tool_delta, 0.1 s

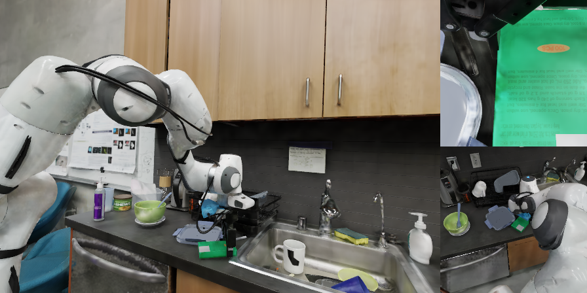R 39 368 765, 0 100 0, 14 0 -99, 82. Camera 504, 0 0 100, 100 -4 0

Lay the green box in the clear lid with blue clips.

R500509473501500500461
